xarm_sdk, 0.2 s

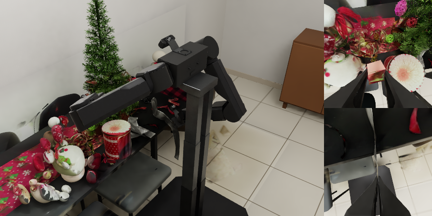R 268 -171 779, 50 -7 -86, -22 -97 -5, 2. L 449 334 1036, 46 -6 -89, -14 -99 0, 37. Base. Camera -715 1193 2069, 52 -64 -56, -78 -63 0
right.set_servo_cartesian([268.1, -171.2, 778.7, -176.9, -30.1, -14.2])
right.set_gripper_position(18)
left.set_servo_cartesian([448.9, 333.5, 1036.2, -179.8, -27.7, -8.2])
left.set_gripper_position(317)
base.move(0.0, 0.0, 0.0)

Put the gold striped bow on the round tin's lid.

right.set_servo_cartesian([266.9, -161.2, 782.2, -165.4, -28.9, -19.1])
right.set_gripper_position(0)
left.set_servo_cartesian([448.8, 333.6, 1036.0, -179.8, -27.6, -8.1])
left.set_gripper_position(268)
